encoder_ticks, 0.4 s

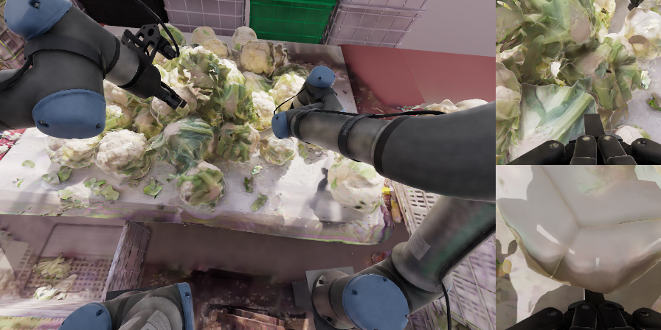R joints -74 -114 -107 -41 96 -142, 613 -243 59, 12 14 -98, 37 91 18, 0. L joints -83 -79 -109 -64 64 52, 503 120 344, 34 -40 -85, -77 -64 0, 0. Camera 70 2 757, 49 -9 -87, -9 -99 5
1204,755,828,1585,3140,430,0,1108,1152,813,1318,2775,2642,0

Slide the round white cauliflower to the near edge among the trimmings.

1205,757,826,1584,3141,431,41,1108,1152,813,1318,2775,2642,1
